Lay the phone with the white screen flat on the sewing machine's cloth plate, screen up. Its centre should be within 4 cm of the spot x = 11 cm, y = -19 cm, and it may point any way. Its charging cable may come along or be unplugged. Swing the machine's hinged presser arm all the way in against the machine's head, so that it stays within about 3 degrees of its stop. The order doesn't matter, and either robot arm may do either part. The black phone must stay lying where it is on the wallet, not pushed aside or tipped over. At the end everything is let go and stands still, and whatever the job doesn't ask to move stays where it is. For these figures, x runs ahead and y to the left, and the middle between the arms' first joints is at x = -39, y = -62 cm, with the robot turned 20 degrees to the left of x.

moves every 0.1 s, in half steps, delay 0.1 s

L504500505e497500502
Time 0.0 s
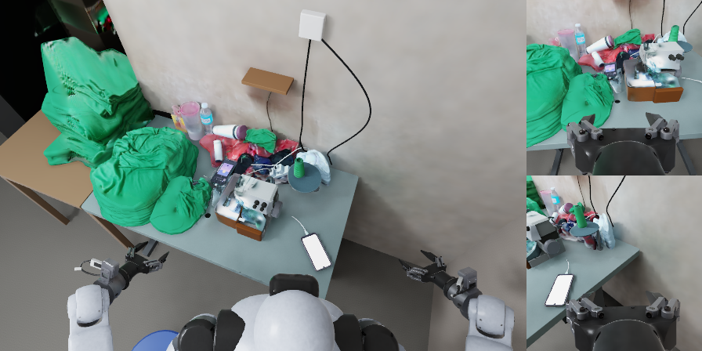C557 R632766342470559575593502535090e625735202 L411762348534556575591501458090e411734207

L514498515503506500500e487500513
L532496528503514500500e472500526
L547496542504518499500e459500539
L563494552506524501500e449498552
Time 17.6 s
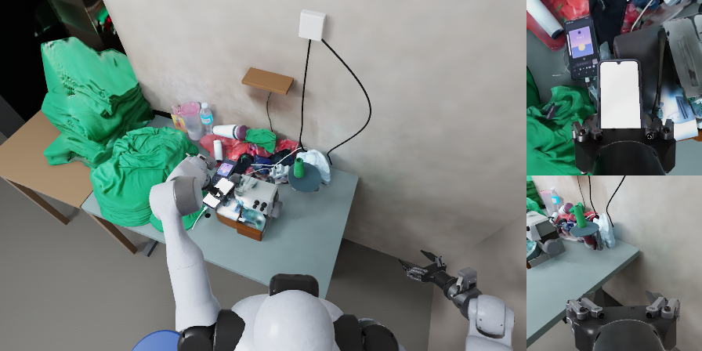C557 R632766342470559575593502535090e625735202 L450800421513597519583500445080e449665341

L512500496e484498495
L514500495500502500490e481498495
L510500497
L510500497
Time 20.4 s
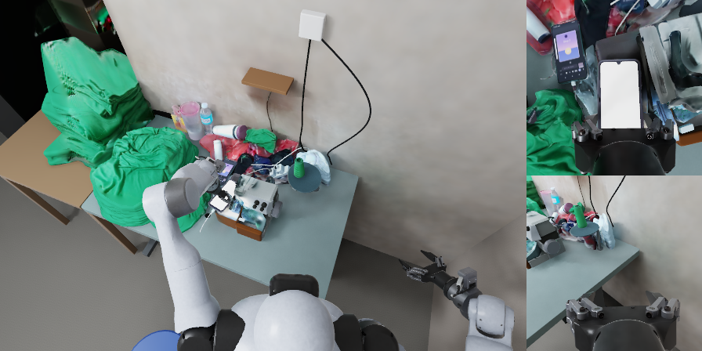C557 R632766342470559575593502535090e625735202 L458800418512597520583501445080e447663339

hold
hold
L499502498
L496502501
L496502501
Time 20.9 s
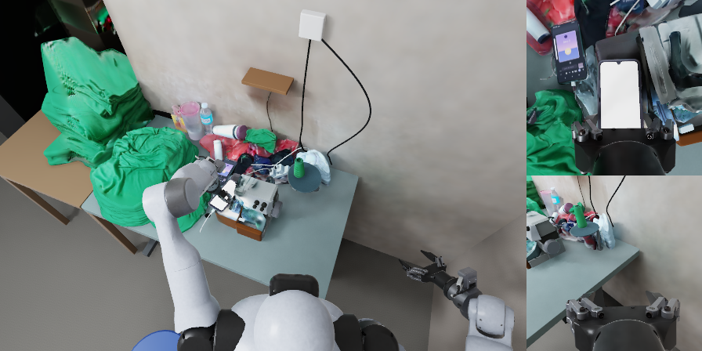C557 R632766342470559575593502535090e625735202 L458800418512597519583501444080e447663339

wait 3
L498504501
L498506501
L500508500
L500506500
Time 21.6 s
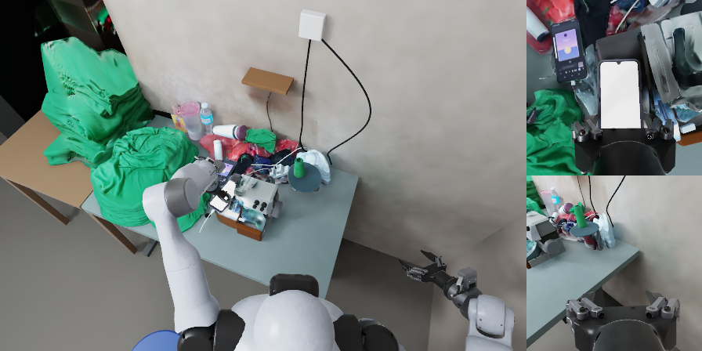C557 R632766342470559575593502535090e625735202 L458801418512597519583501444080e447664340

L500508500
L500500500
L500500500
hold
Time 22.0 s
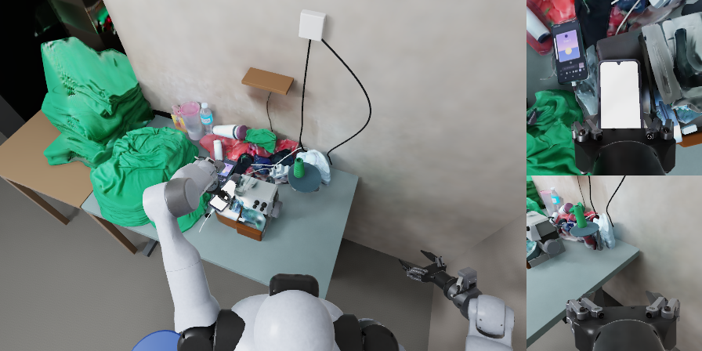C557 R632766342470559575593502535090e625735202 L458801418512597520583501444080e447664340

hold
L502500499500500500514
L502500499500500500507
L499500498500500500506
L503502498
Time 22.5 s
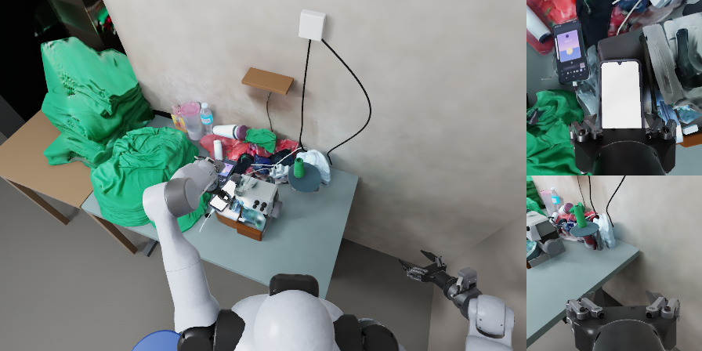C557 R632766342470559575593502535090e625735202 L457801418512597520583501445086e447664339

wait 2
L497486490
L492470483
L482440473
L471420466
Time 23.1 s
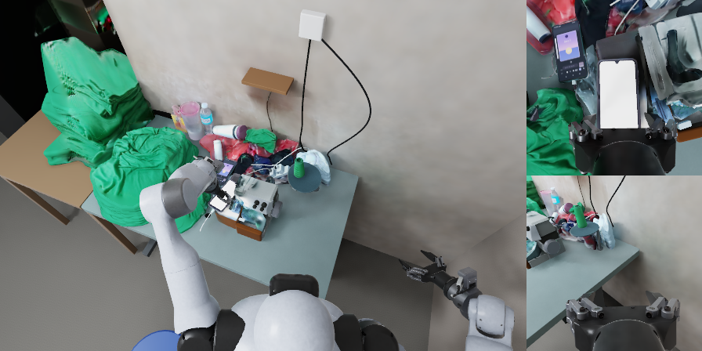C557 R632766342470559575593502535090e625735202 L457796415513597519583500444086e445659335

L461406457
L453406446
L467444465e500458452
L486482488e512484486
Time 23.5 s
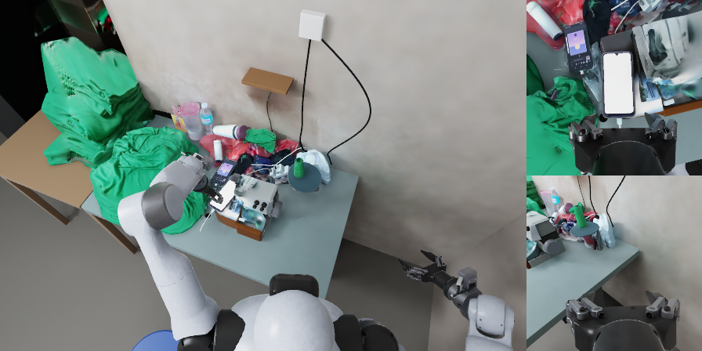C557 R632766342470559575593502535090e625735202 L450779407513597520583500445086e443649324

L496502498
L496502501
hold
L497500502
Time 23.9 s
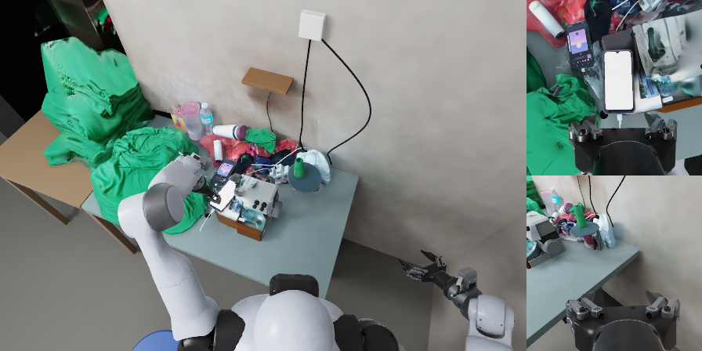C557 R632766342470559575593502535090e625735202 L450779406513597520583500444086e444647323

L497500502
hold
hold
hold
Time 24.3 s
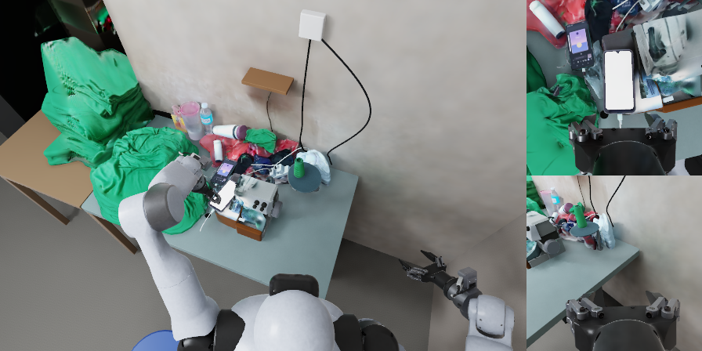C557 R632766342470559575593502535090e625735202 L450779406512597520583501444086e444648323

hold
hold
hold
hold
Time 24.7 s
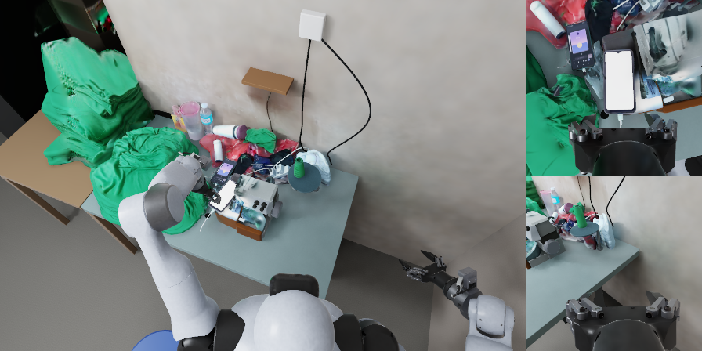C557 R632766342470559575593502535090e625735202 L450779406512597520583501444086e444648323

hold
hold
hold
